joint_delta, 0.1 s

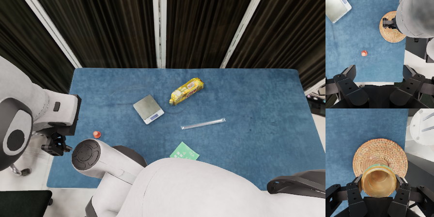R joints 17 9 40 -144 -11 151 111, 249 144 94, 0 0 -100, -100 -1 0, 53. L joints -1 -41 0 -153 -1 112 45, 329 244 308, -1 -2 -100, -100 1 1, 85. Camera 174 -29 843, 40 1 -92, 0 -100 -1

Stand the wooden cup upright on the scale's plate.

R487517468524490492461460
